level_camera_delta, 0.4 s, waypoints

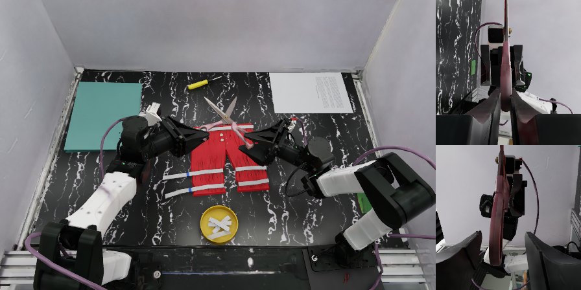R 93 726 464, -89 -12 44, -19 98 -11, 51. L -27 704 469, 78 17 60, 13 -98 11, 9. Camera 945, 2 85 53, 100 -2 0

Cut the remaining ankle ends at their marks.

R494496507502501499499 L500500500500500500491
